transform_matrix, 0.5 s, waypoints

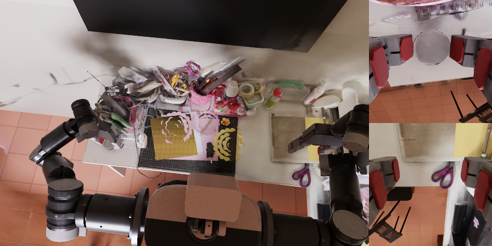R 332 -436 177, -2 -3 -100, -3 -100 3, 106. L 308 435 29, -5 1 -100, -21 -98 0, 49. Camera 6 58 1296, 33 2 -94, 11 -99 1
right matrix: 0.999 -0.027 -0.018 0.332 -0.028 -0.999 -0.032 -0.436 -0.017 0.033 -0.999 0.177; gripper: 0.106
left matrix: 0.977 -0.210 -0.047 0.308 -0.210 -0.978 0.011 0.435 -0.048 -0.001 -0.999 0.029; gripper: 0.049

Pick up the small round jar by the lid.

right matrix: 0.999 -0.026 -0.018 0.332 -0.026 -0.999 -0.032 -0.436 -0.017 0.032 -0.999 0.177
left matrix: 0.850 -0.449 -0.275 0.233 -0.465 -0.885 0.007 0.287 -0.247 0.122 -0.961 0.117
